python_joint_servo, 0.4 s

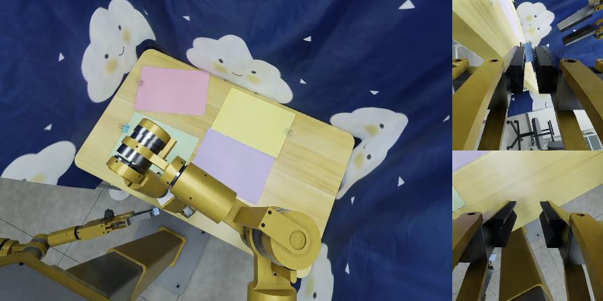R joints -1 96 12 -62 86 113 109, 289 -131 132, -7 -20 -98, -43 -88 21, 28. L joints -41 -91 145 -101 -16 -28 -18, 192 1 42, 65 -76 0, -24 -20 95, 11. Camera 333 -240 893, 22 10 -97, 43 -90 1
right.servo_j([-0.023, 1.670, 0.204, -1.082, 1.500, 1.977, 1.906])
right.gripper.move(0.028)
left.servo_j([-0.711, -1.584, 2.538, -1.764, -0.274, -0.480, -0.307])
left.gripper.move(0.011)

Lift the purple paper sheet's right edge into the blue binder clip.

right.servo_j([-0.036, 1.563, 0.159, -1.205, 1.467, 1.897, 1.320])
left.servo_j([-0.714, -1.622, 2.517, -1.713, -0.232, -0.505, -0.308])
left.gripper.move(0.005)
